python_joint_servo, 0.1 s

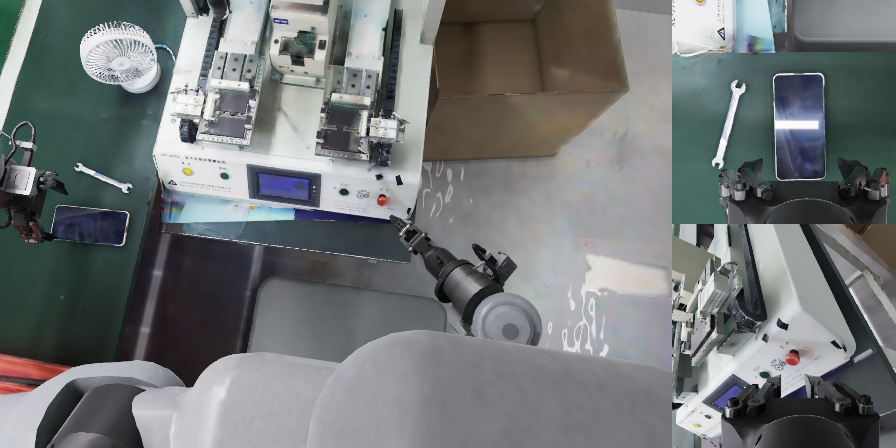R joints 89 -67 -160 129 88 -30 36, 348 -48 146, 59 53 -62, -20 -64 -74, 29. L joints 109 -16 -65 -96 16 -2 75, 270 577 147, 0 0 -100, -100 -4 0, 85. Camera 107 33 1102, 23 3 -97, 15 -99 0
right.servo_j([1.553, -1.175, -2.796, 2.257, 1.538, -0.526, 0.627])
right.gripper.move(0.029)
left.servo_j([1.908, -0.284, -1.140, -1.677, 0.277, -0.033, 1.315])
left.gripper.move(0.085)

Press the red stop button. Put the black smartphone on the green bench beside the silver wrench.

right.gripper.move(0.030)
left.servo_j([1.949, -0.284, -1.198, -1.691, 0.265, -0.033, 1.333])
left.gripper.move(0.086)
